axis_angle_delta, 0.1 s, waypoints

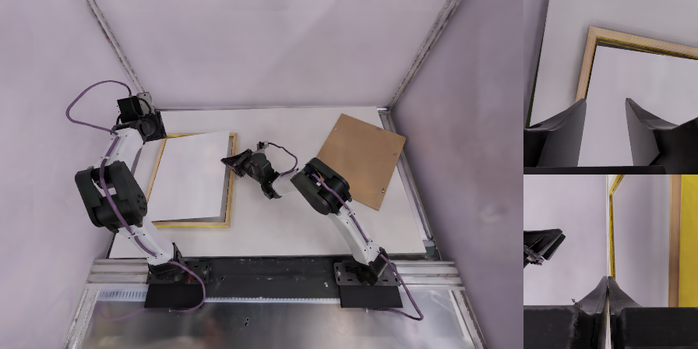R 409 178 75, 67 72 -16, -4 -18 -98, 1. L 475 429 162, 74 15 -66, 20 -98 1, 43. Camera -120 10 856, 51 3 -86, 1 -100 -3

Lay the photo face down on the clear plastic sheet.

right position: 0.7 0.2 -0.6; rotation: -0.73 -0.68 -0.01 1.0; gripper: 0.0
left position: 0.0 0.0 0.0; rotation: 0.21 -0.59 -0.78 0.6; gripper: 4.4
